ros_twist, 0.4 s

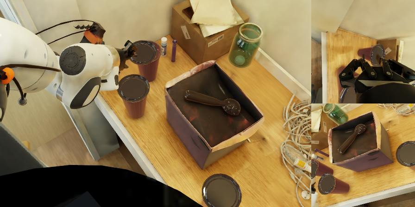R 509 432 158, 45 48 -75, 72 31 63, 48. Camera 428 -200 958, 13 48 -87, 96 -27 0

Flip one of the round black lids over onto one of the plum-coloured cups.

twist: {linear: {x: 0.033, y: 0.015, z: -0.002}, angular: {x: 0.02, y: -0.04, z: 0.01}}
gripper: {position: 0.048}
